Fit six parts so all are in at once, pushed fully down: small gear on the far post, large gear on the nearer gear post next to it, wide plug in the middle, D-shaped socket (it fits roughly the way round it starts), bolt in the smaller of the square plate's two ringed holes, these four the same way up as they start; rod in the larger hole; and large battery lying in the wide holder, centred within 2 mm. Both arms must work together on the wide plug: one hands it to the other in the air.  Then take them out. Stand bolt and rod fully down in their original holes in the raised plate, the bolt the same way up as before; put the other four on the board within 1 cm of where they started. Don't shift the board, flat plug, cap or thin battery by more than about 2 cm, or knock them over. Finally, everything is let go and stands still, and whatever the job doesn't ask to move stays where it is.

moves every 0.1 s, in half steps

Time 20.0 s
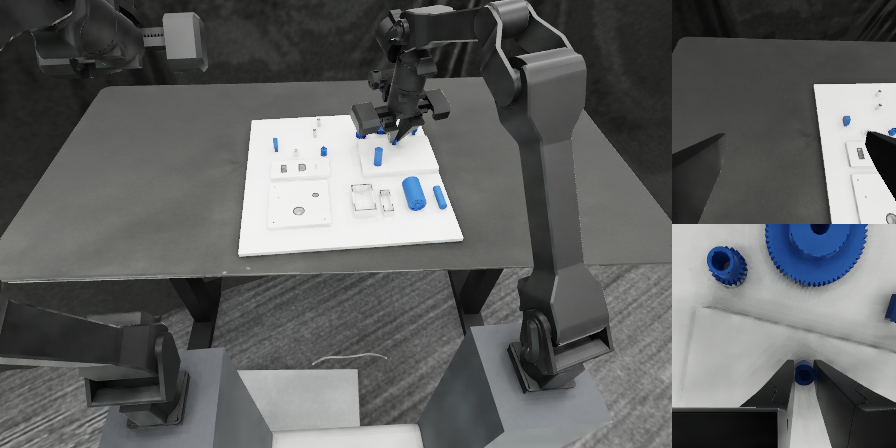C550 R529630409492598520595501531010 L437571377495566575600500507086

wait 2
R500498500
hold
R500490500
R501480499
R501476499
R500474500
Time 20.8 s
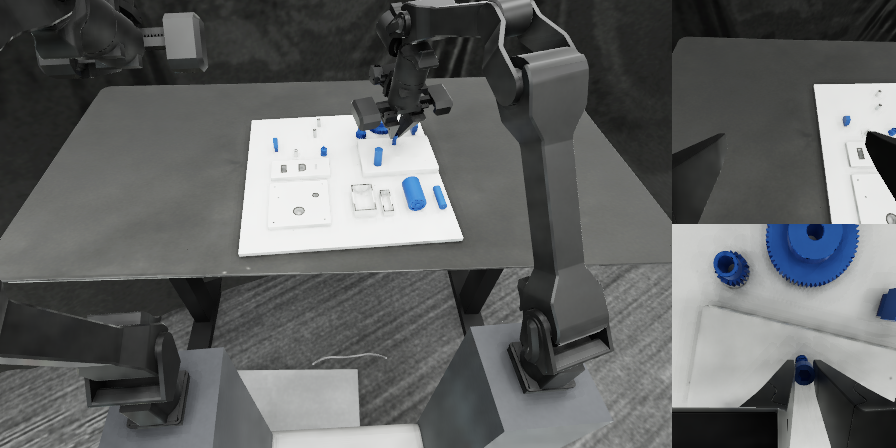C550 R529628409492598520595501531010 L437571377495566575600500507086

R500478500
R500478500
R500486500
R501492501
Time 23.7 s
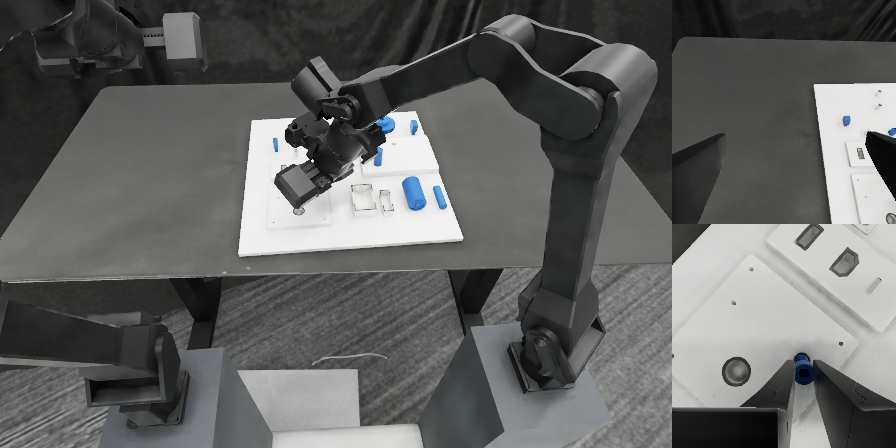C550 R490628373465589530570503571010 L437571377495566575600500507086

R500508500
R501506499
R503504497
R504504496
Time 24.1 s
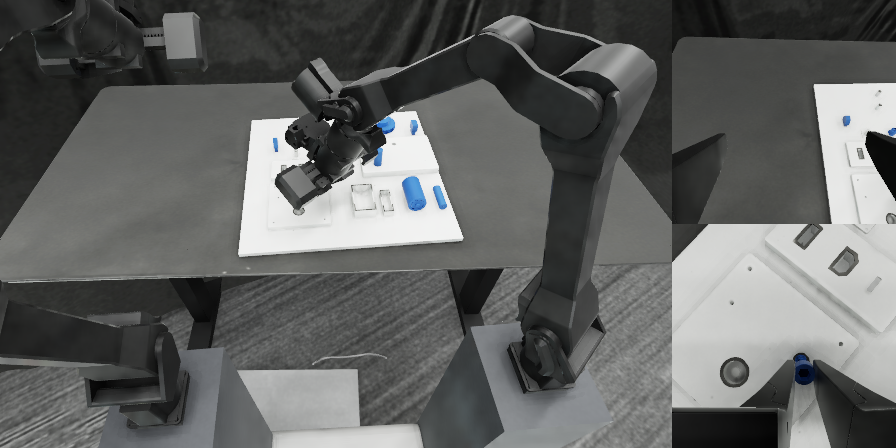C550 R490628373465589530570503571010 L437571377495566575600500507086

R506506494
R501504499491500489500
R499504501481500479500
R497500503483500483500
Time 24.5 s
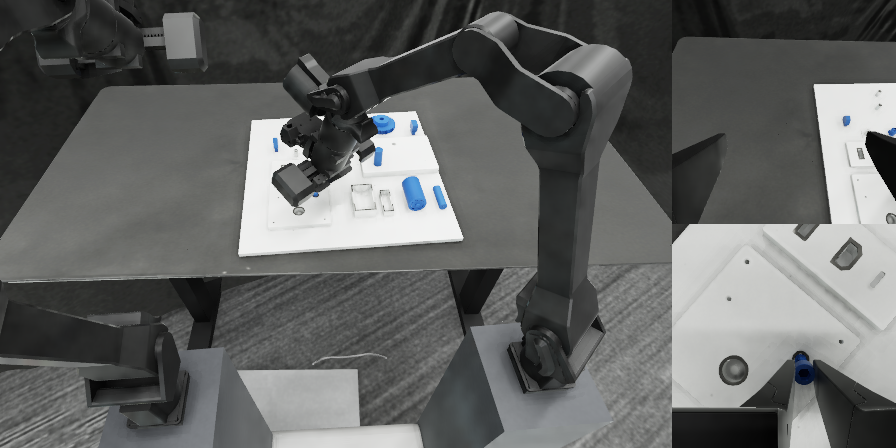C550 R490628373472593524570503571010 L437571377495566575600500507086

R499504501484500485500
R497506503481500482500
R496502504483500483500
R497506500490500490500
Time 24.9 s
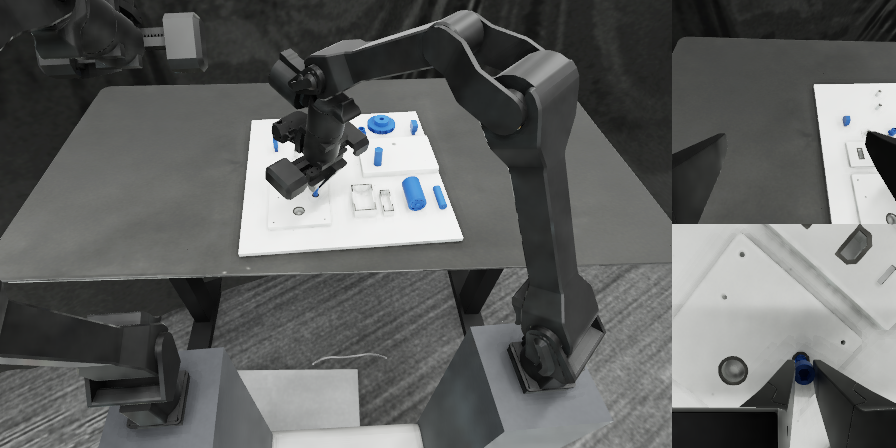C550 R489629374482597514571503571010 L437571377495566575600500507086

R497508500
R500510500
R500508500
R500506500
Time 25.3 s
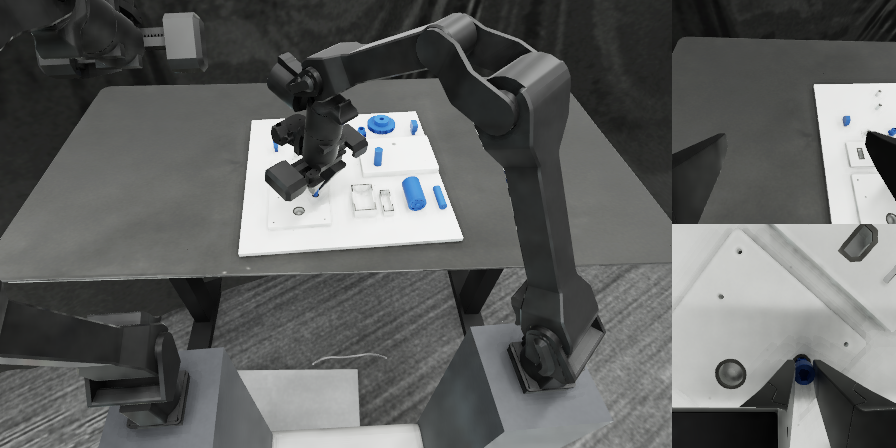C550 R489630374483598512571503571009 L437571377495566575600500507086

R500504500
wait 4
R500502500500500500515
R500502500500500500515
R500502500500500500509
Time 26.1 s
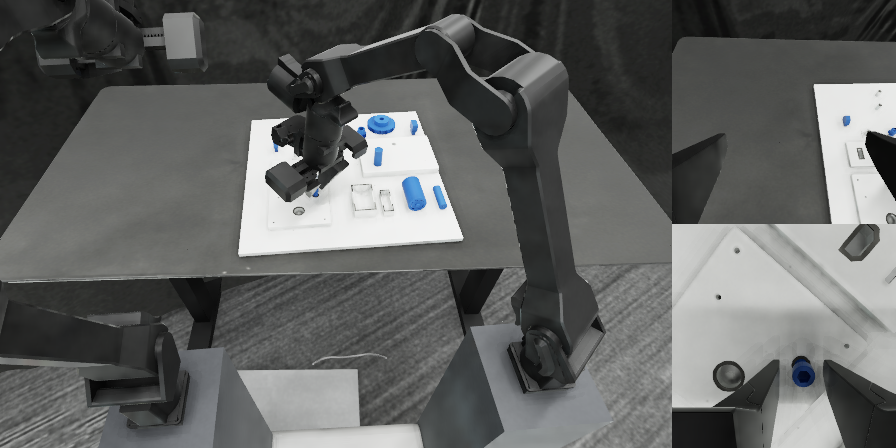C550 R489631374484598512571503571025 L437571377495566575600500507086

hold
hold
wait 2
R500490500
R501482499
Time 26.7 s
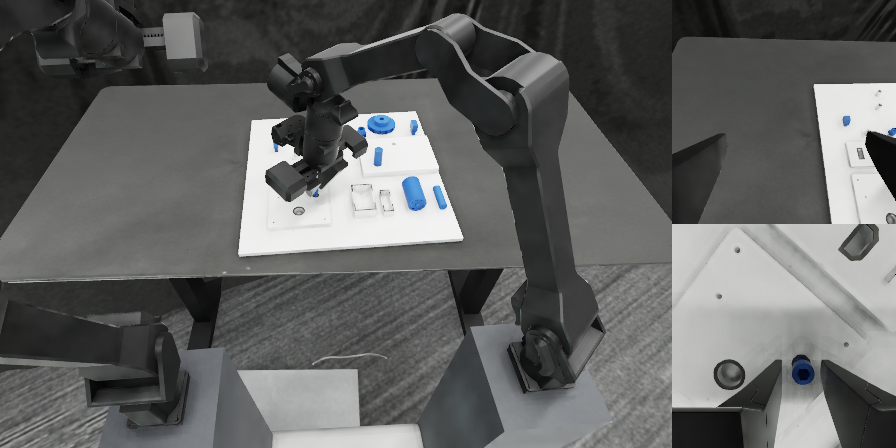C550 R489631374484598512571503571024 L437571377495566575600500507086

R500478500500500500507
R500480500500500500507
R500488500
R500494500
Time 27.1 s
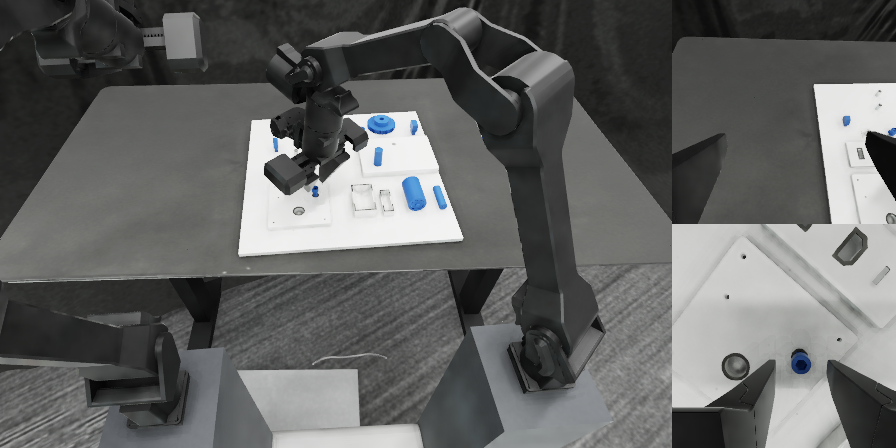C550 R490627374484598512571503571031 L437571377495566575600500507086

hold
hold
R516494515501506501500
R558480550501520501500
R610464585501536499500
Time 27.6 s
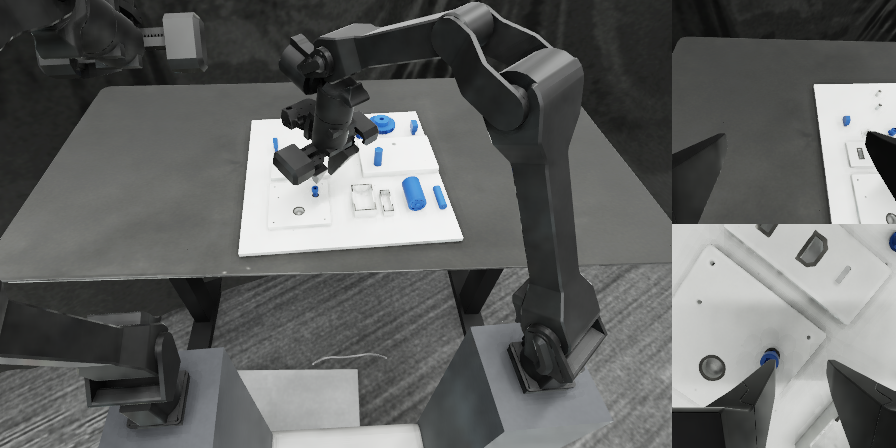C550 R497625380484598514577503564031 L437571377495566575600500507086

R642456597503546497500
R641458581503542497500
R599472550501528499500
R543486519500512500500
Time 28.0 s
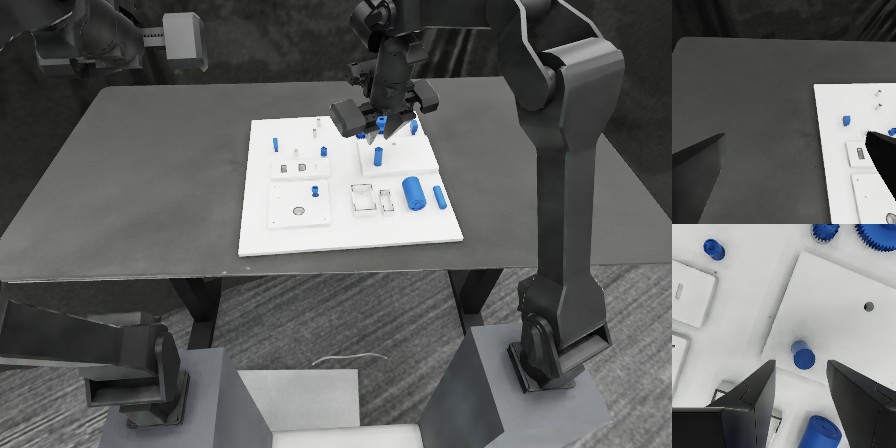C550 R520618394490598519590501543031 L437571377495566575600500507086

R509498503
hold
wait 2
R499512499
R499520501
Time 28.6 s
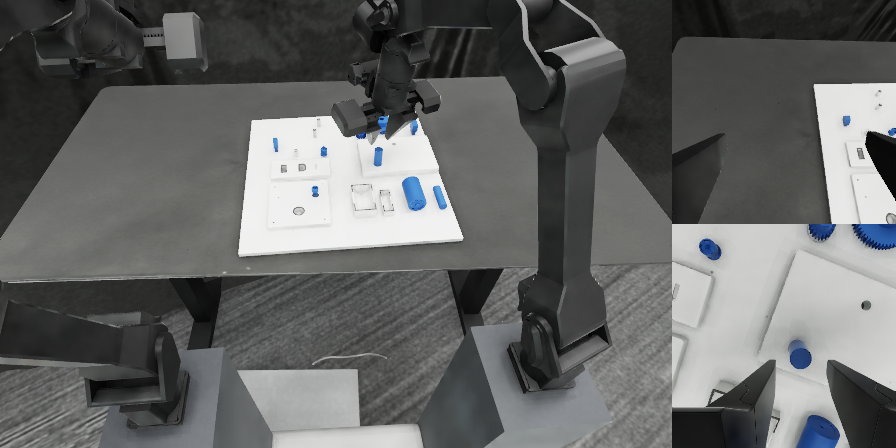C550 R520618394490598518590501543031 L437571377495566575600500507086

R500516500
R500516500
R500518500
R501520501
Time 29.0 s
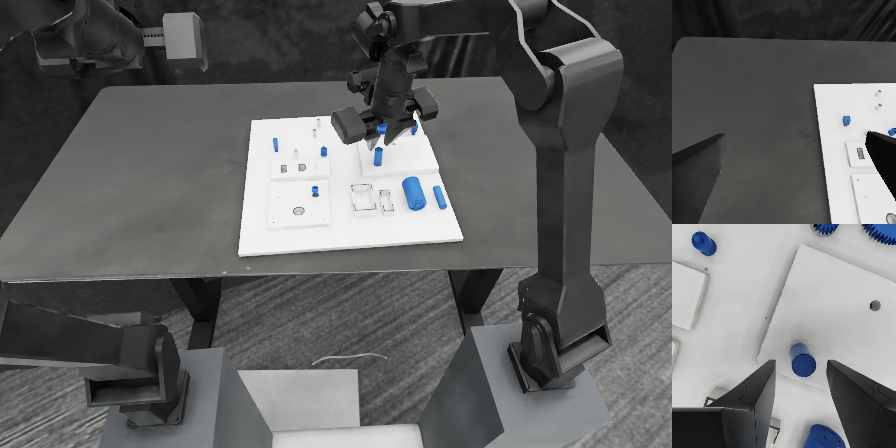C550 R520622394490598519590501543031 L437571377495566575600500507086

R501518501
R499514501
R500514500
R501514501
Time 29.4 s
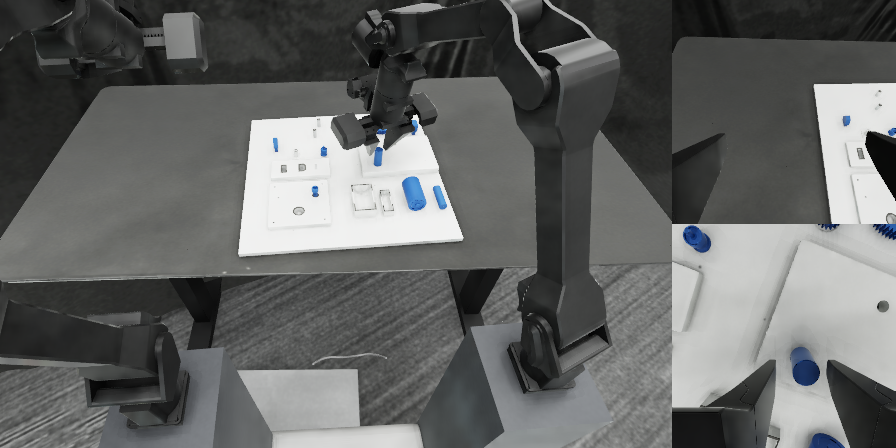C550 R519625394490598519590501543031 L437571377495566575600500507086

R501510501
R500506500
R500502500500500500477
R500502500500500500477
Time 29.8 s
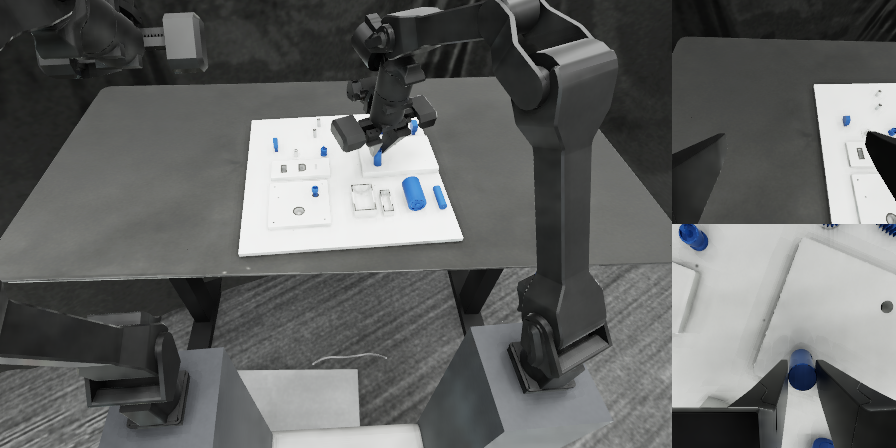C550 R519626394489598519590502543015 L437571377495566575600500507086

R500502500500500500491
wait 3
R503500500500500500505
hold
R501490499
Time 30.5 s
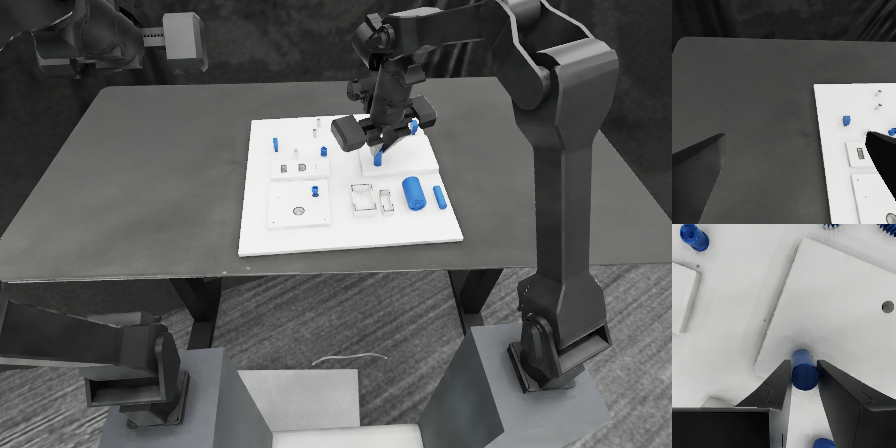C550 R519626394489598519590502543013 L437571377495566575600500507086

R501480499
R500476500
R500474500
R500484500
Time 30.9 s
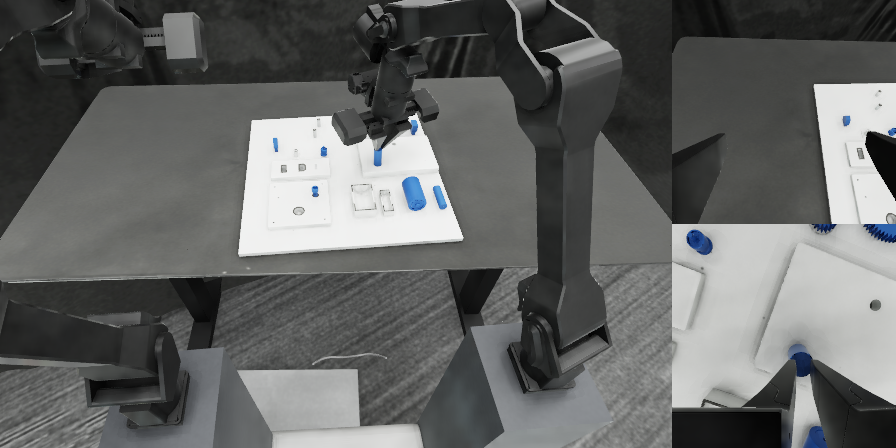C550 R520622394490598518590502543008 L437571377495566575600500507086

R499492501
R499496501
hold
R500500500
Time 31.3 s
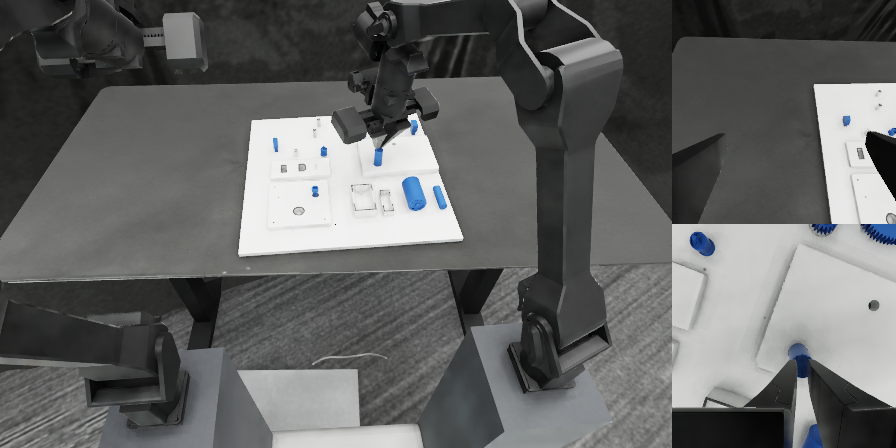C550 R520622394490598518590502543007 L437571377495566575600500507086

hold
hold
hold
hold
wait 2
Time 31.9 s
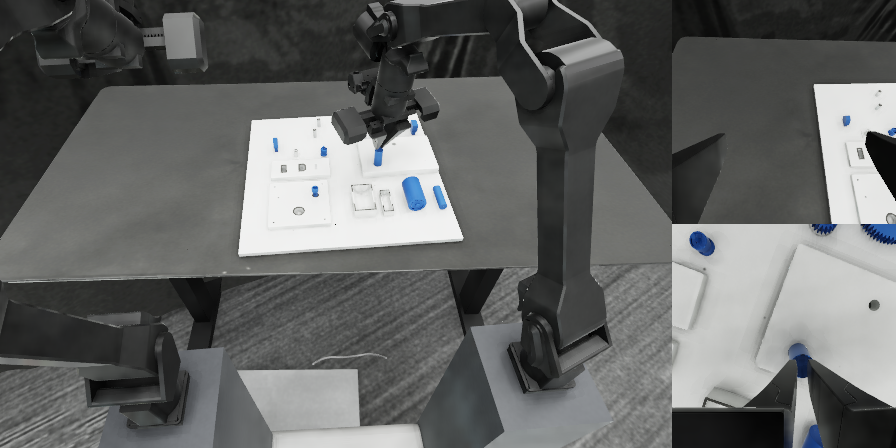C550 R520622394490598519590501543007 L437571377495566575600500507086

R500500500500500500524
R500500500499500499524
R500500500500500500511
hold
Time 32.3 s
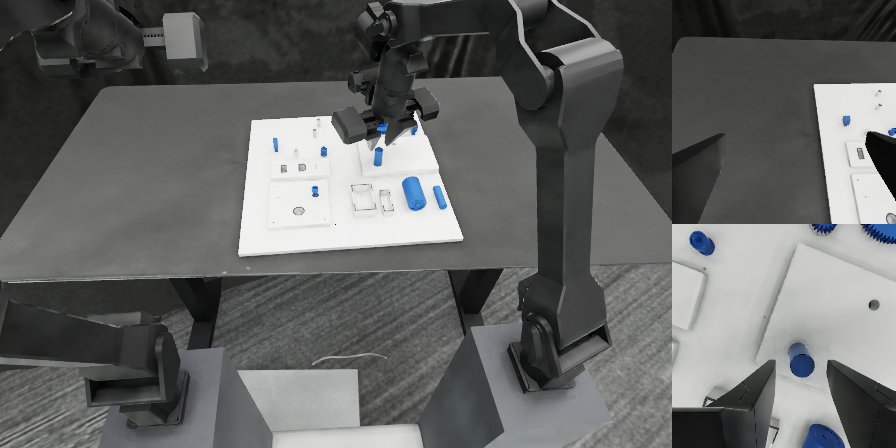C550 R520622394490598518590502543031 L437571377495566575600500507086

hold
hold
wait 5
R500508500
R499514501
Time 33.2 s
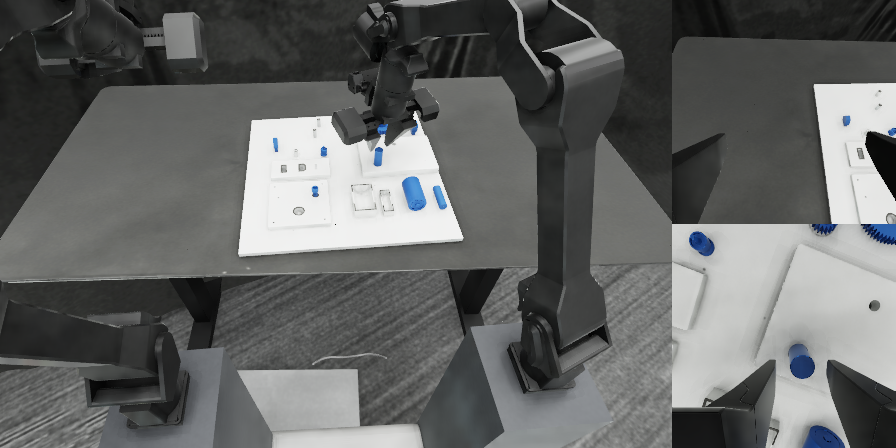C550 R520622394489598519590501543031 L437571377495566575600500507086

R500514500
R500514500
R500514500
R500514500
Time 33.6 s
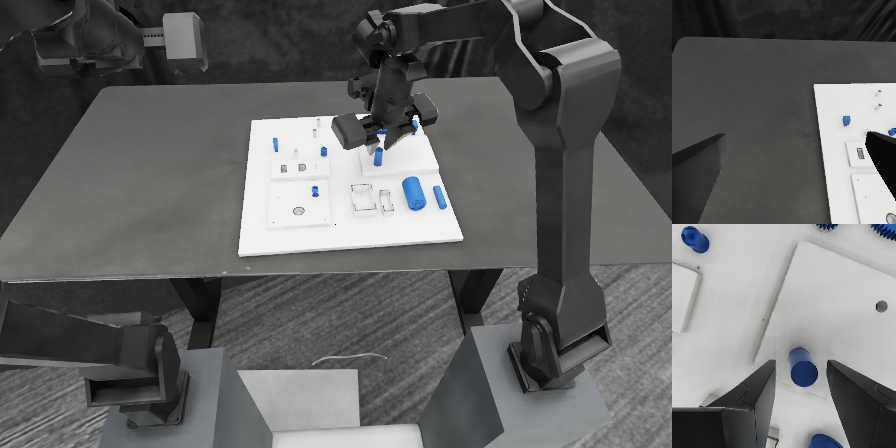C550 R520625394489598519590501543031 L437571377495566575600500507086

R500510497
R500508497
R500504500499500499477
R500502500499500499477
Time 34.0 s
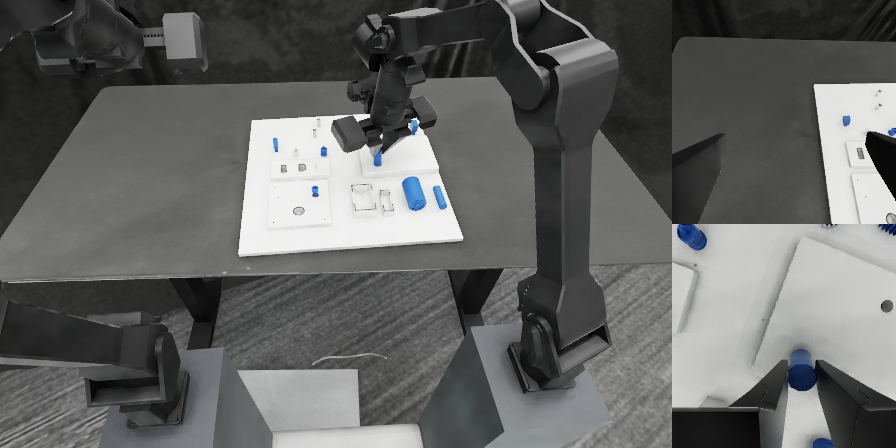C550 R519626394489598518590502543015 L437571377495566575600500507086

R500500500500500500492
hold
hold
hold
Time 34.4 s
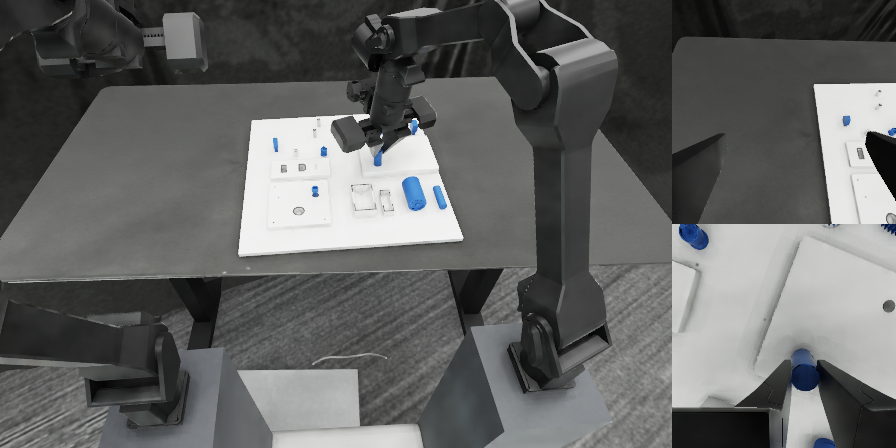C550 R519626394489598518590502543013 L437571377495566575600500507086

R501500499500500500504
hold
R500490500
R500478500
R500474500
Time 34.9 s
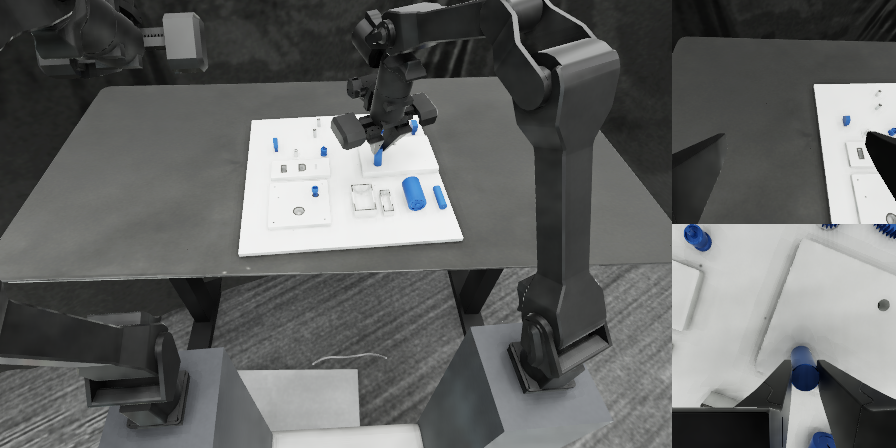C550 R519624394489598518590502543013 L437571377495566575600500507086

R500476500
R500486500
R499494501
hold
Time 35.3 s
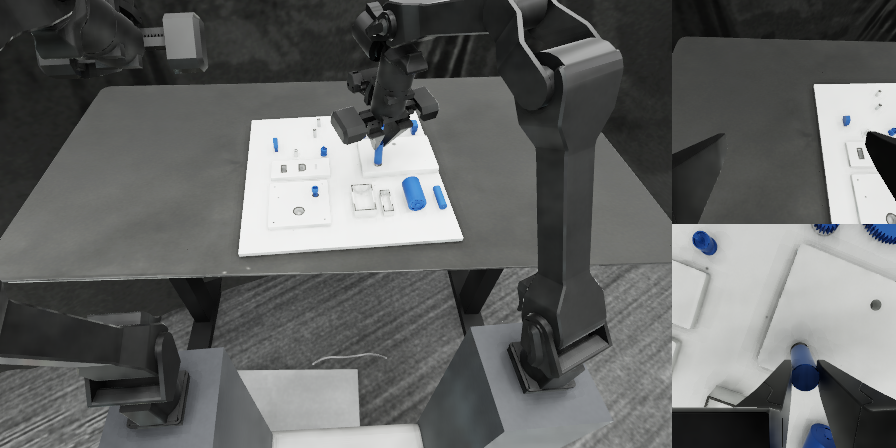C550 R519621394489598518590502543013 L437571377495566575600500507086

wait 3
R481496491501494501500
R434488462504480504500
R378478422510462510500
R346472386514450514500
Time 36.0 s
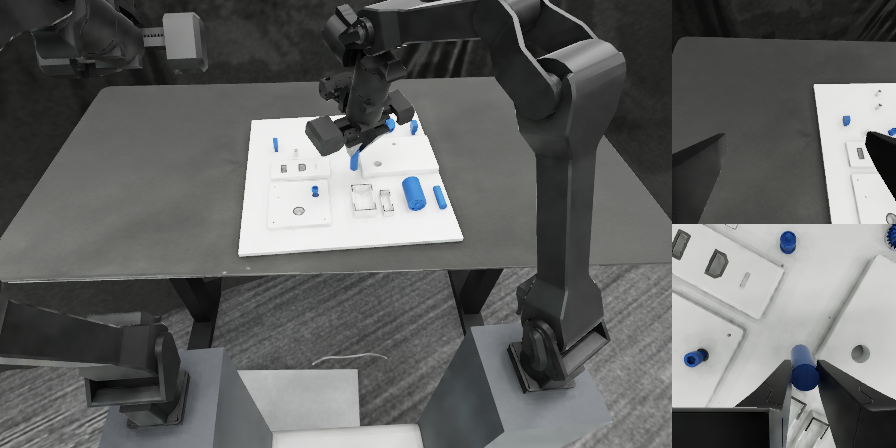C550 R503618383482596520581503558013 L437571377495566575600500507086

R351470369513448515500
R380474377509456514500
R426482415504470510500
R471494464502488504500
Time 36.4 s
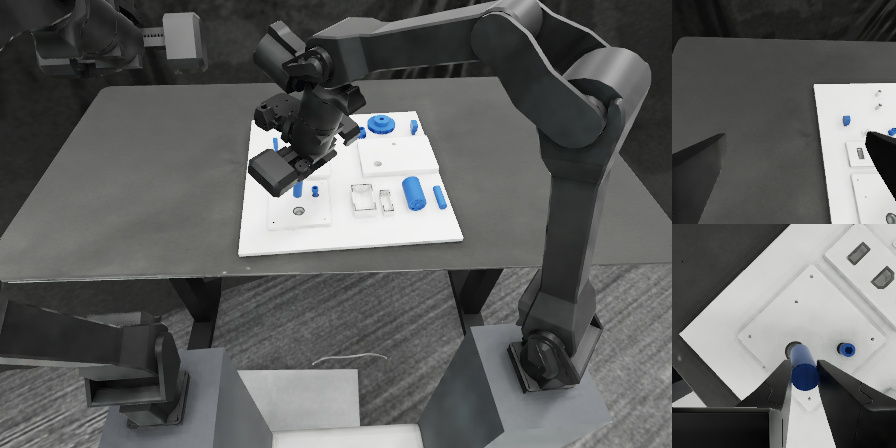C550 R483614363469593519563505578013 L437571377495566575600500507086

R496498493
hold
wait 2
R500510500
R500518500
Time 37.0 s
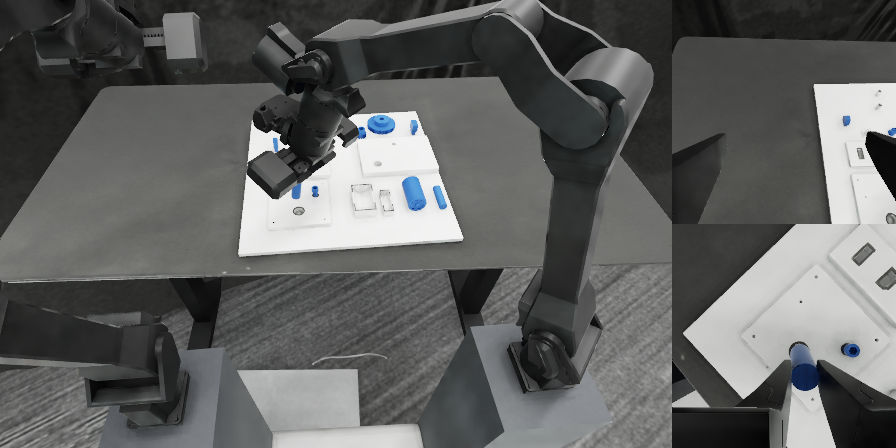C550 R483615363468593519562505578013 L437571377495566575600500507086

R501524501
R501524501
R500514500
R500514500
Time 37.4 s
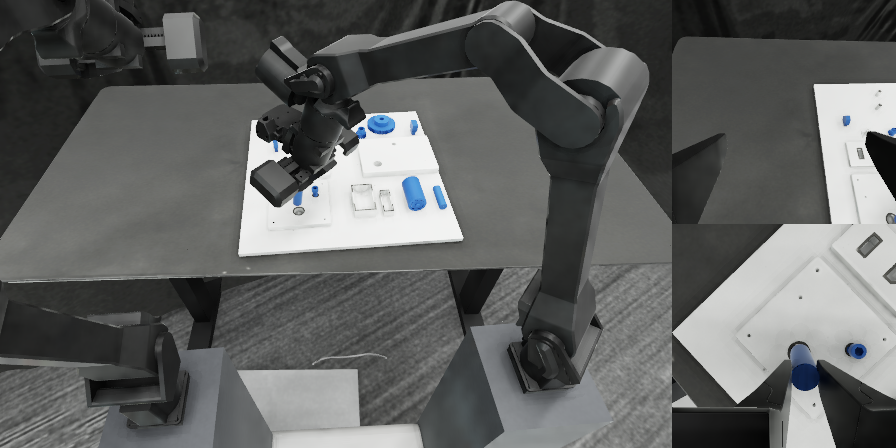C550 R483619363469593519562505578013 L437571377495566575600500507086

R500516500501500499500
R500516500
R500514500
R500514500
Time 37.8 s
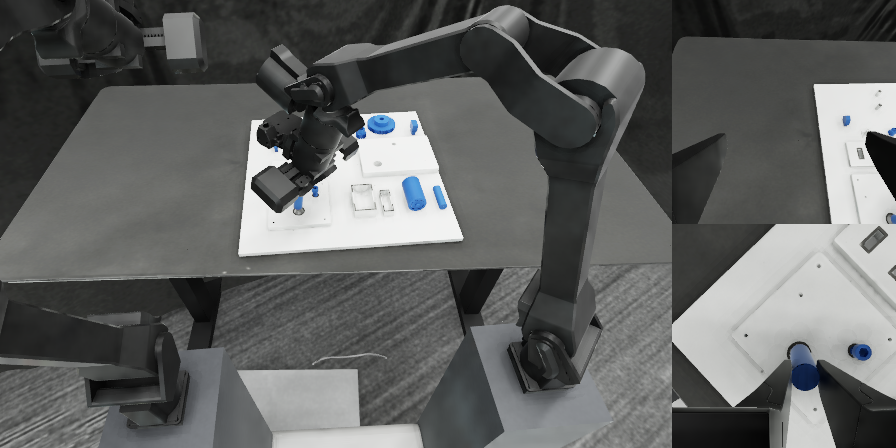C550 R483621363469593520562504578013 L437571377495566575600500507086

R500516500
R500510500
R500508500
R500508500
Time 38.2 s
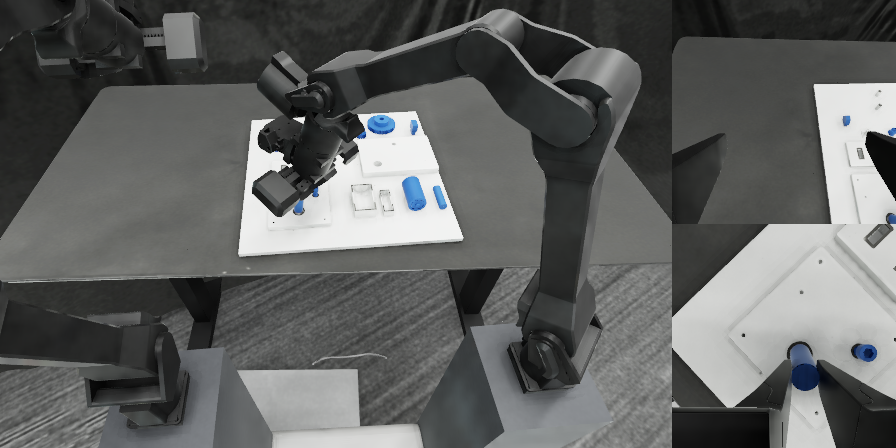C550 R483623363469593520562504578013 L437571377495566575600500507086

R501506499
R503504497
R503504497
R503502497
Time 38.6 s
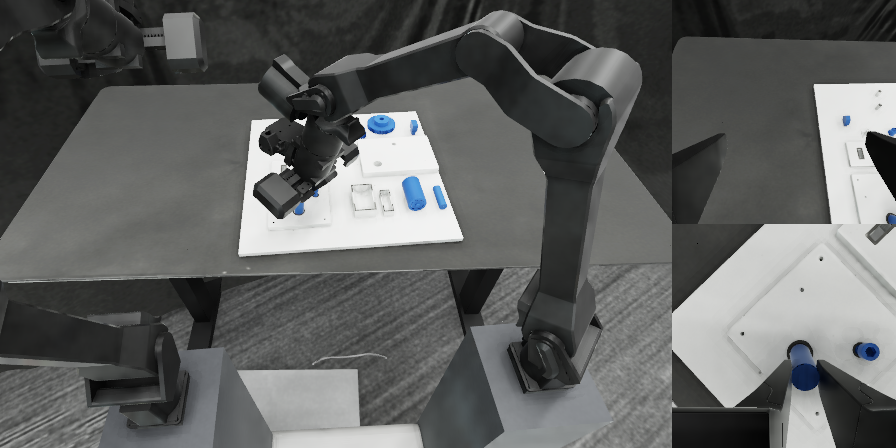C550 R483624363469593520562504578013 L437571377495566575600500507086

R501504499496500493500
R497502503488500486500
R496500504490500488500
R496502504491500489500
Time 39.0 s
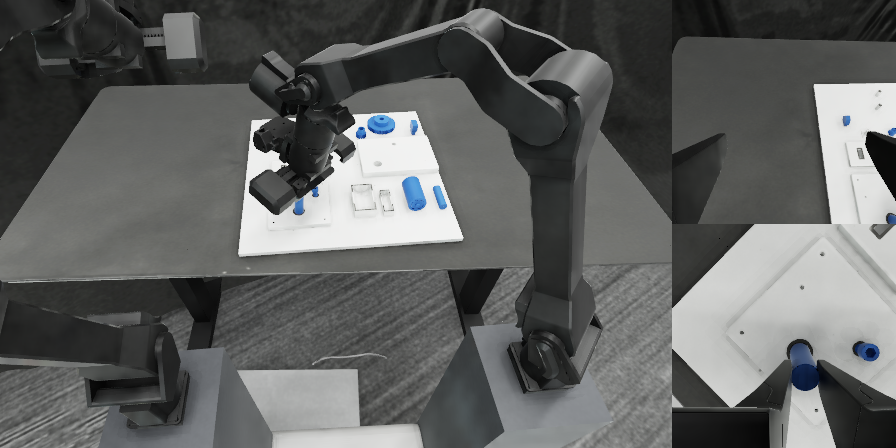C550 R483624363475596515563504578013 L437571377495566575600500507086

R496504504490500488500
R496502504490500488500
R497504503493500493500
R497506503
